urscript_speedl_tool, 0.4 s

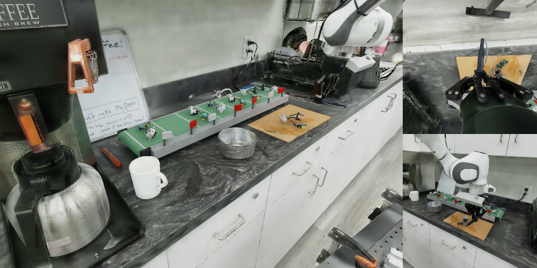R 452 331 844, -6 99 8, -79 0 -61, 19. Camera 425, 0 49 87, 100 1 0

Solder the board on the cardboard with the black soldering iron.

speedl(in_tool([0.013, -0.006, 0.105, -0.02, -0.04, -0.03]), a=5)
rq_move(255)
